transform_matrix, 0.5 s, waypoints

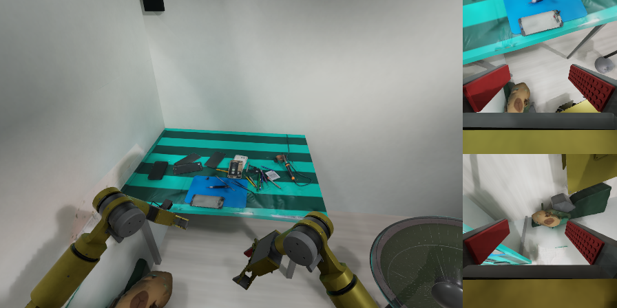R 420 -30 70, 19 45 -87, -91 41 1, 83. L 575 201 109, 50 -23 -84, -41 -91 1, 83. Base. Camera 57 0 776, 81 0 -58, 0 -100 0
right matrix: -0.361 -0.912 0.194 0.420 -0.796 0.409 0.447 -0.030 -0.487 0.007 -0.874 0.070; gripper: 0.083
left matrix: 0.766 -0.408 0.497 0.575 -0.338 -0.913 -0.228 0.201 0.547 0.006 -0.837 0.109; gripper: 0.083
base: 0.000 0.000 0.000

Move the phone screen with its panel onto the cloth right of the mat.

right matrix: -0.362 -0.912 0.193 0.420 -0.795 0.410 0.446 -0.030 -0.486 0.008 -0.874 0.070
left matrix: 0.766 -0.407 0.497 0.575 -0.338 -0.913 -0.228 0.201 0.547 0.007 -0.837 0.109
base: 0.024 -0.006 0.021
